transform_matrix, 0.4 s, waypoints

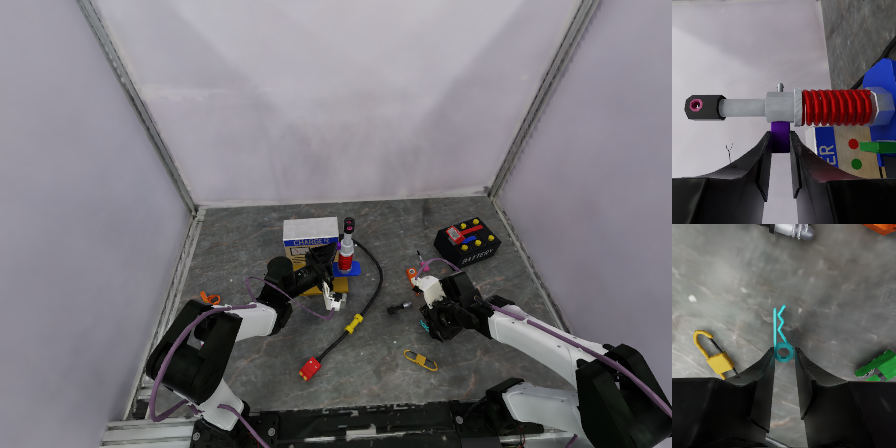R 214 -211 35, 35 29 -89, 57 -82 -4, 20. L 382 55 200, 51 -86 -4, -1 4 -100, 19. Camera -123 67 893, 65 -2 -76, -5 -100 -2
right matrix: 0.744 0.571 0.347 0.214 0.497 -0.820 0.285 -0.211 0.447 -0.040 -0.894 0.035; gripper: 0.020
left matrix: -0.863 -0.006 0.506 0.382 -0.506 0.044 -0.862 0.055 -0.017 -0.999 -0.041 0.200; gripper: 0.019

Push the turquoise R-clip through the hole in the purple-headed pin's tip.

right matrix: 0.732 0.566 0.379 0.222 0.489 -0.824 0.287 -0.209 0.475 -0.025 -0.879 0.047; gripper: 0.000
left matrix: -0.861 -0.010 0.509 0.383 -0.509 0.041 -0.860 0.056 -0.013 -0.999 -0.040 0.200; gripper: 0.000
